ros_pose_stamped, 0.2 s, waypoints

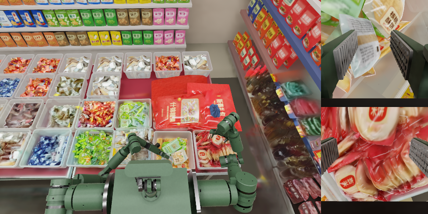R 383 -455 216, 5 -2 -100, -43 -90 0, 82. L 301 -79 129, -10 -59 -80, -54 -64 54, 41. Camera -114 -35 1403, 55 -1 -83, -3 -100 0
right_pose: {position: {x: 0.3831, y: -0.4550, z: 0.2160}, orientation: {x: 0.976, y: -0.218, z: 0.025, w: 0.005}}
right_gripper: {position: 0.0823}
left_pose: {position: {x: 0.3011, y: -0.0793, z: 0.1286}, orientation: {x: 0.905, y: -0.283, z: 0.044, w: 0.315}}
left_gripper: {position: 0.0408}

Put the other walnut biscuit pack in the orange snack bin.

right_pose: {position: {x: 0.3830, y: -0.4551, z: 0.2160}, orientation: {x: 0.976, y: -0.218, z: 0.025, w: 0.005}}
right_gripper: {position: 0.0852}
left_pose: {position: {x: 0.3011, y: -0.0792, z: 0.1288}, orientation: {x: 0.905, y: -0.284, z: 0.045, w: 0.314}}
left_gripper: {position: 0.0427}
